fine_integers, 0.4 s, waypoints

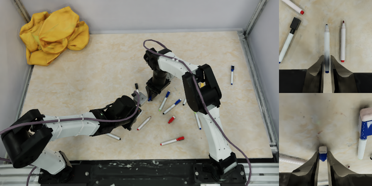R 349 -52 14, -8 5 -100, -68 -73 2, 13. L 223 31 54, 50 -48 -72, -68 -73 0, 8. Camera -162 -22 975, 48 3 -87, 0 -100 -3
34855,-5166,1353,-28989,11494,1430,1252,22278,3061,5370,24920,-9829,10041,782

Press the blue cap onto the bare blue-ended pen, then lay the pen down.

34933,-5156,3207,-28993,11496,1437,0,23142,2205,5423,24923,-9852,10031,0
